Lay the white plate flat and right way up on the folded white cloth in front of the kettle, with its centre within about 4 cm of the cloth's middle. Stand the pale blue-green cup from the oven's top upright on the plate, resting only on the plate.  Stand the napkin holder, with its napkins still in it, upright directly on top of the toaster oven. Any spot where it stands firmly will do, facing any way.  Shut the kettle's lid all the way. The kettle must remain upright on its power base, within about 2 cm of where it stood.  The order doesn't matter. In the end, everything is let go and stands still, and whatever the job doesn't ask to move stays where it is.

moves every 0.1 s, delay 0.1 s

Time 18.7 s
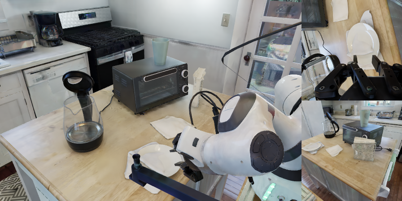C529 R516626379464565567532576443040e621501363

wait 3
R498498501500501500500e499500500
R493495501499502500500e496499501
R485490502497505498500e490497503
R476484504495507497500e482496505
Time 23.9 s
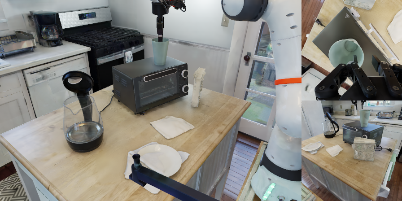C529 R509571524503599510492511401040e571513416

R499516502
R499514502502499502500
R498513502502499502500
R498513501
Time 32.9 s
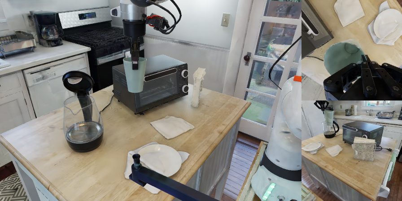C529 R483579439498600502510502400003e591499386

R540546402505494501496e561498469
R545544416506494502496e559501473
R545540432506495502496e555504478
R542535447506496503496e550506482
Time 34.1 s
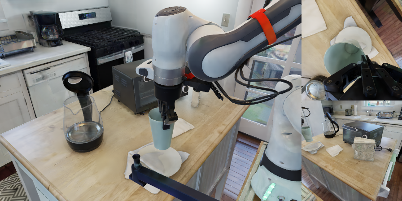C529 R509607392499599512523511403003e621500374

R491493503
R492493503
R494494503
R495496502
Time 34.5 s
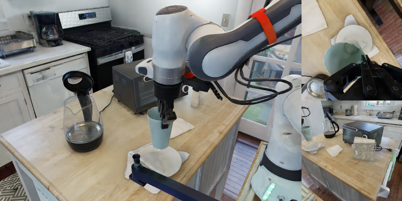C529 R507606392497599512522512403003e621500373

R497498502
hold
hold
hold
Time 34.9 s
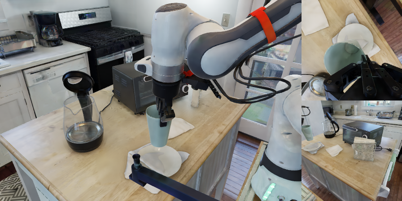C529 R507605392497599512522513403003e621500373

hold
R500516498
R500531497
R499542497
R500545498
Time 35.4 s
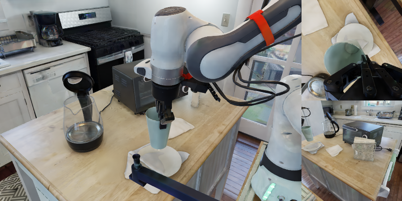C529 R506610392497599512522513403003e618499373

R501540499
R501531499
R500524500
R500519500
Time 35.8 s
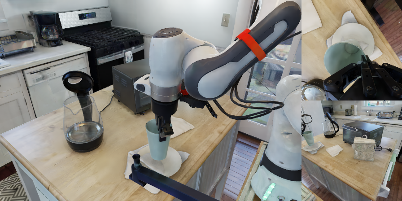C529 R506619391498599512522512403003e612498374

R501517500
R502515501
R502513501
R502512501
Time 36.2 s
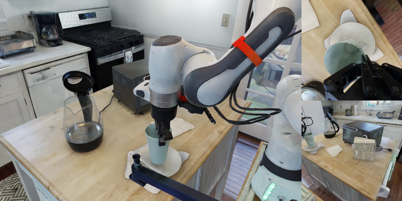C529 R506624391498599512522512403003e609498375

R502512501
R502513501
R502511501
R502508501
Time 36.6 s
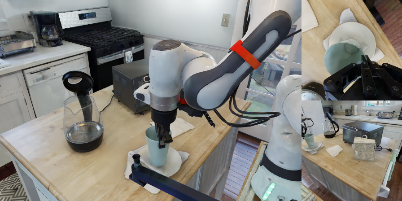C529 R506626391498599512522512403003e607498375

R502505500
R502504500
R502503501
R502503501
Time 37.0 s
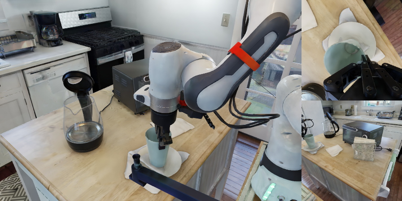C529 R506627391498599512522512403003e606498375

R502502501
hold
hold
hold
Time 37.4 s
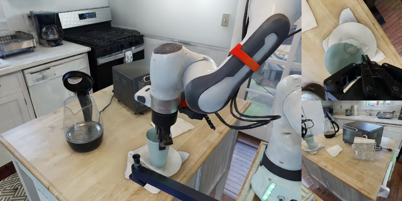C529 R506628391497599512522512403003e606498375

R501500500500499500531
R501500500500499500531
R501500500500499500529
R500499500500499500520
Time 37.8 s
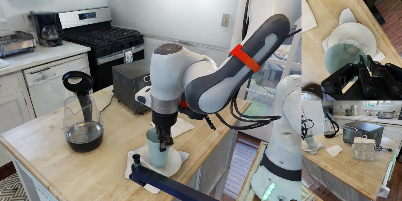C529 R507628391497599512522513403023e606498375

R499498500500499500511
hold
hold
hold
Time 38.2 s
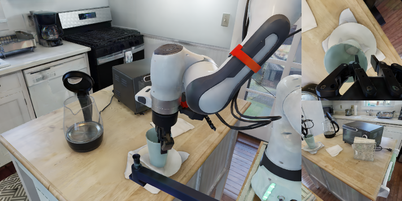C529 R507628391497599512522513403034e606498375

hold
hold
hold
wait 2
R501484498
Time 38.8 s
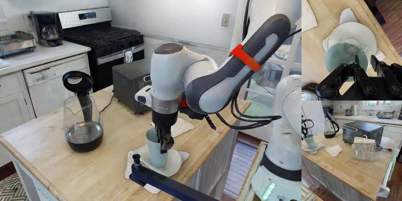C529 R506628391497599512523513403034e607498375

R501468496
R501454496
R501445495
R503459494
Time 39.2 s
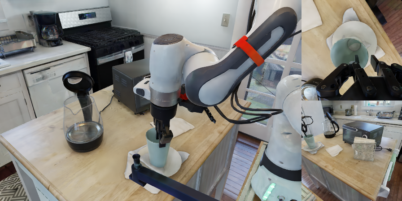C529 R505618392496599515523515404034e612498374

R505476493497501498500
R506492493496501498500
R506501493496501497500
R505503493496501497500
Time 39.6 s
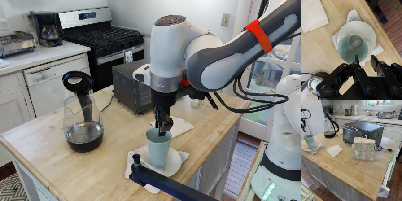C529 R505611392495599515523516404034e617499373

R505503492496501497500
R503502493497501498500
R502501496
R500500498
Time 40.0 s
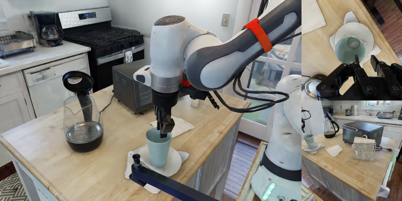C529 R506612391497599513523513404034e617499373

hold
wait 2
R497499501e496499501
R490495502499501500500e492499502
R480489504499502501500e485498503
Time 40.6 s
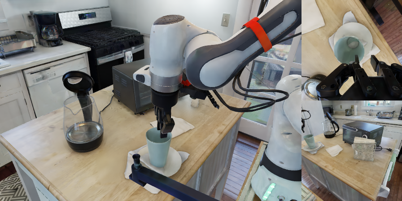C529 R506611390497599512523512403034e617499374

R468481508498503502500e477496505
R456474512498504502500e468496507
R445469518497506503500e459496509
R436465524497508503500e451497512
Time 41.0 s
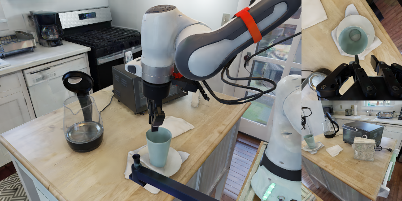C529 R495603393494599510519511403034e611498375

R429462530496509503500e444498514
R424461536496510503500e438501517
R421461542496511503500e434504520
R420461548497511504500e432508522
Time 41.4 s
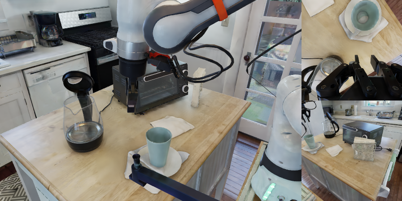C529 R478592400490599507512508401034e600498379

R420463553497512504500e431513524
R422464557497512504500e431517526
R426467560498512504500e432521527
R431469562498512504500e435525528
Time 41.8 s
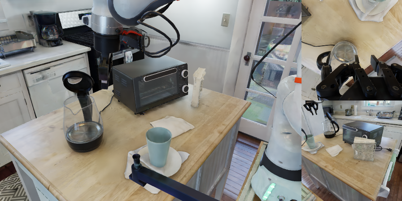C529 R457579416485599506502506400034e583500385

R437473562498512504500e438528529
R443476561499512504500e442531529
R449479558499512504500e447532528
R456482554500511504500e453533527
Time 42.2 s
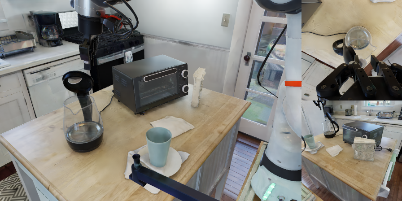C529 R439570436481598507491505401034e566508393

R462485549500510504500e458532525
R469488543500510504500e464530522
R475491537500509503500e470527519
R480493529500507503500e476523515
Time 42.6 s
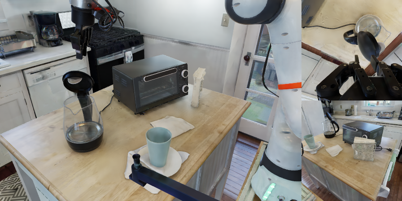C529 R431566449478597509484505401034e557515398

R485495520500506502500e482518511
R490497512499505501500e488512508
R494498507499504501500
R496499505499504501500
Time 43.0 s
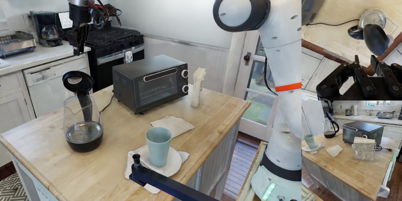C529 R428565453477597509482505402034e552519401

R497499505499504501500
R498500504499504501500
R499500503500503501500
hold
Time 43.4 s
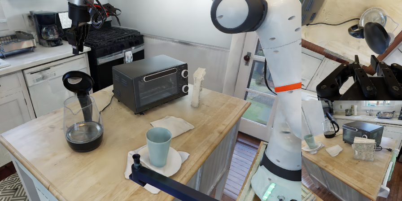C529 R428564454477597510480505402034e552519401

hold
hold
hold
hold
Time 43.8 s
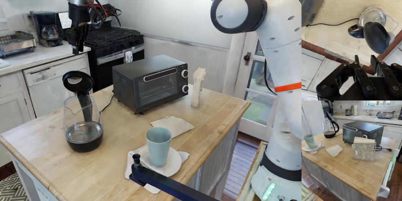C529 R427565454477597509478504402034e552519402

hold
hold
R499515502501500500487
R498529502501500501487
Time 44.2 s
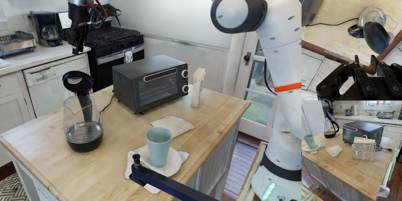C529 R427565454477597509478504402032e552519402

R498543501501500501473
R500550499501500500482
R502543498501499500483
R504532486501499500488
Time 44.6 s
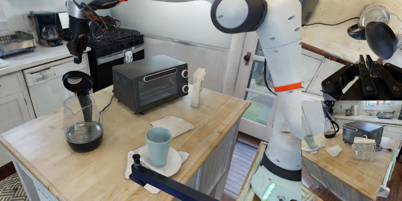C529 R425578454476597509478504402003e552519401

R505522476
R507514465
R510509459
R513510458
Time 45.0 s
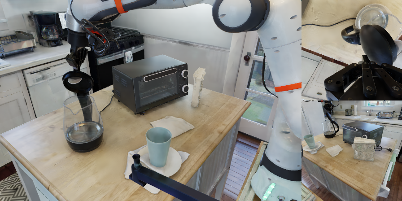C529 R424585448475597508479503402000e552518400

R515514460
R515520466
R515524472
R514525480
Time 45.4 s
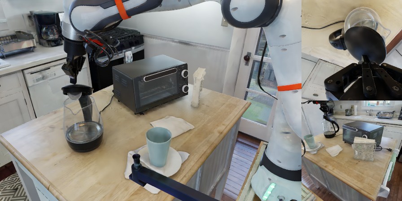C529 R424589436475597508479503402000e555515396

R513523485
R512519491
R511515494
R510512496
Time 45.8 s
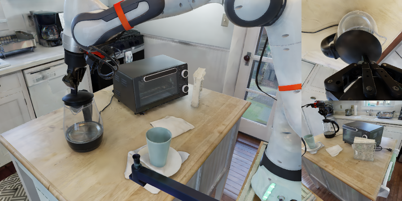C529 R426598431476597508479503402000e555514394

R509510496
R509506497
R508503498
R508494499502501500514
